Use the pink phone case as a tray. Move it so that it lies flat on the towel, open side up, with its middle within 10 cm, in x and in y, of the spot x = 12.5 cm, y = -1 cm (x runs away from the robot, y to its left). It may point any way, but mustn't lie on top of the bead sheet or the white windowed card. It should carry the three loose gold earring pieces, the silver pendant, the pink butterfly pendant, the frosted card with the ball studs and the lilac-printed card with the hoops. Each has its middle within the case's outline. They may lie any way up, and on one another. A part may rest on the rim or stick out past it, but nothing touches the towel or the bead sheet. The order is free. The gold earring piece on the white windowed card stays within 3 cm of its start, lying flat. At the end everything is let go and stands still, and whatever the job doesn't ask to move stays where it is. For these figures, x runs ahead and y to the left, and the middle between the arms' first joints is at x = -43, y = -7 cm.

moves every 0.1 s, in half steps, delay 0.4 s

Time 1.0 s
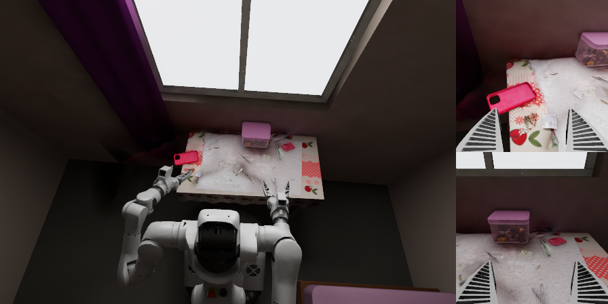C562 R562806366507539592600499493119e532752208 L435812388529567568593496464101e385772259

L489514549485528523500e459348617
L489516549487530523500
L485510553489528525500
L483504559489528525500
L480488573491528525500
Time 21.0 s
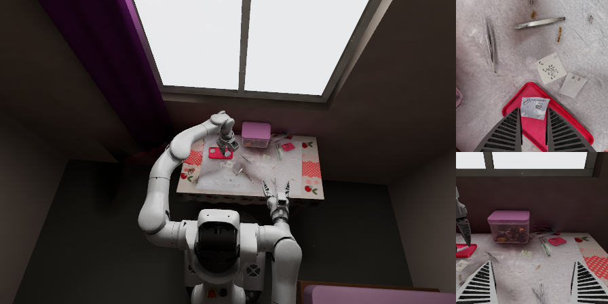C562 R562806366507539592600499493119e532752208 L496842427501600500421501438037e452716366

L500510502e520502495
L506500506
L506498504
hold
hold
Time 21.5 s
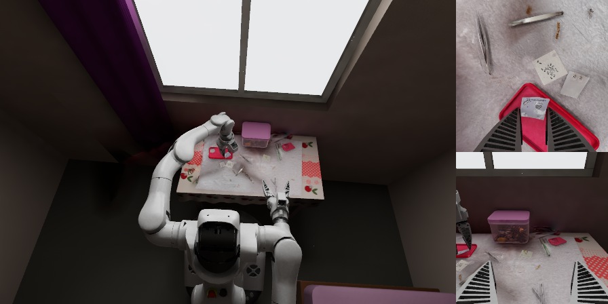C562 R562806366507539592600499493119e532752208 L496845427500600500420500440037e455719366

hold
hold
L500500502502500500514
L500500502502500500508
L498500500500500500505
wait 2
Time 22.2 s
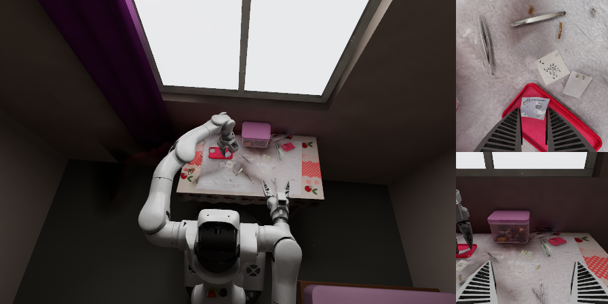C562 R562806366507539592600499493119e532752208 L497845427501600500419501441039e456719365

hold
L500488496
L500474498
L491454490500512500500
L487440481500526500500
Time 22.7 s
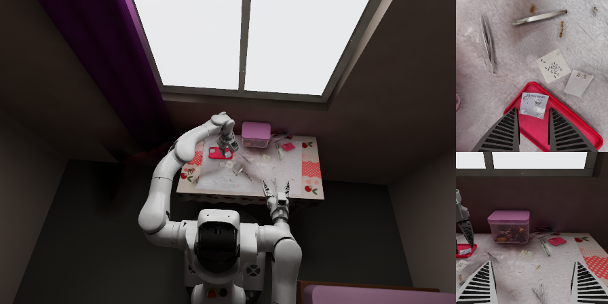C562 R562806366507539592600499493119e532752208 L496845428501600501420501441045e455717365

L476456471502530500494
L472478470502524500494
L474492467502518500500
L481494475502514500500e480464495
L485494485502508500500e494474496
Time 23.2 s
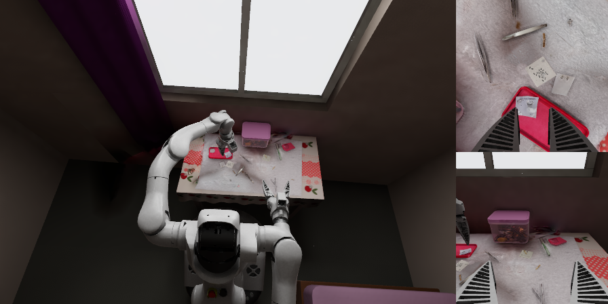C562 R562806366507539592600499493119e532752208 L494836422501600500412501453042e450709366

L495496490500510500500
L495504490500512500500
L494508492500512500500
L493508490500510500500
L494506492502508500500
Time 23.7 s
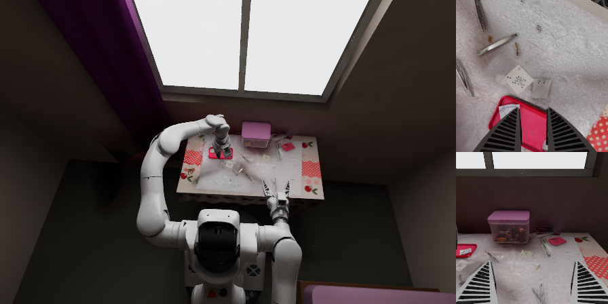C562 R562806366507539592600499493119e532752208 L490835416501600500407501463039e443701366

L494506492502508500500
L494506496500508500500
L494504498500508500500
L494504500
L496502500
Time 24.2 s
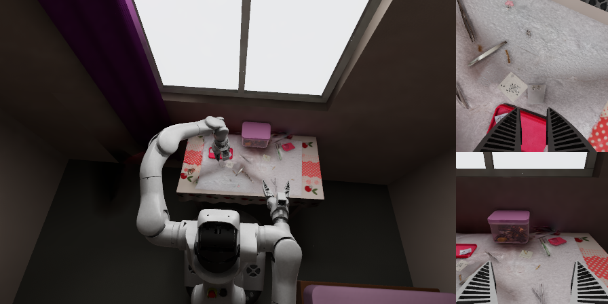C562 R562806366507539592600499493119e532752208 L489837413501600500404501471039e442700366

hold
hold
hold
hold
hold
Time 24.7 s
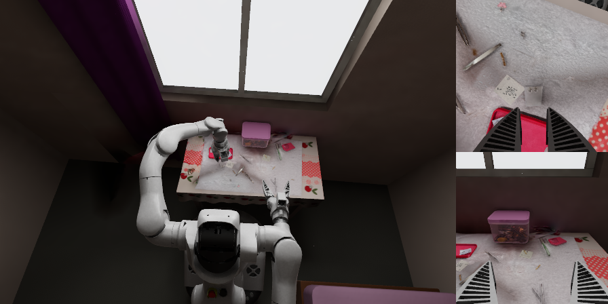C562 R562806366507539592600499493119e532752208 L488838413501600500403501474039e442700366

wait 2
L500512494
L501524488
L499520490
L500520492500496500500
L502520494
L500518494
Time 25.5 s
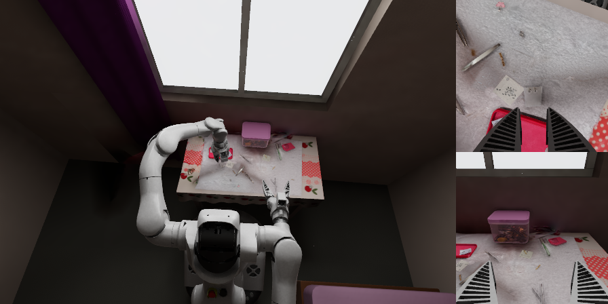C562 R562806366507539592600499493119e532752208 L488840412501600500403501475039e442700366

L500514496
L500514498
L500512500
L500510500
L500508504
